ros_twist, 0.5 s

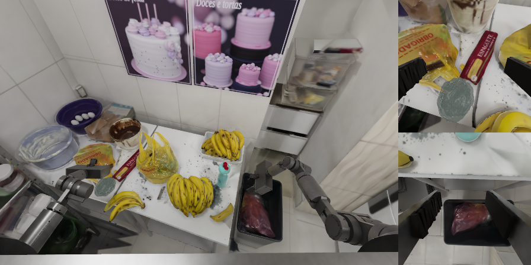R 560 -293 78, 8 41 -91, 97 -24 -2, 53. L 617 527 203, 70 0 -71, -3 -100 -3, 96. Base. Camera 61 -1 1096, 66 0 -75, -1 -100 0

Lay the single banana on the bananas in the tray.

right_twist: {linear: {x: -0.149, y: 0.150, z: -0.030}, angular: {x: 0.28, y: 0.06, z: 0.90}}
right_gripper: {position: 0.052}
left_twist: {linear: {x: 0.000, y: 0.000, z: 0.000}, angular: {x: 0.00, y: 0.00, z: 0.00}}
left_gripper: {position: 0.096}
cmd_vel: {linear: {x: 0.000, y: 0.000}, angular: {z: 0.000}}
